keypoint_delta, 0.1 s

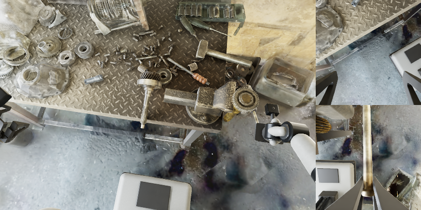R 407 906 209, 3 98 22, 99 1 -15, 11. L -456 712 218, 32 86 40, 77 1 -63, 88. Camera 1000, 0 94 34, 100 0 0

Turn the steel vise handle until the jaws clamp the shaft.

R501499500512500500489499504 L500500500503500497497500503
